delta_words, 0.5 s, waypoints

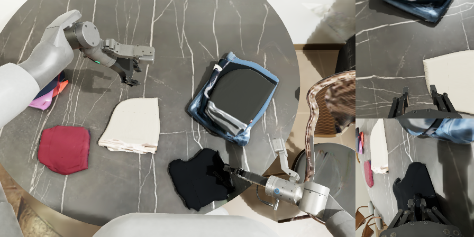R 161 825 163, -74 53 41, 57 82 -3, 12. L -132 725 445, 42 90 12, -5 15 -99, 40. Camera 880, 0 93 38, 100 0 0

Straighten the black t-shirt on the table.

R left 8 down 5 near 4 tipnear 2 cw 6 tipleft 12 close 12 L right 0 open 1
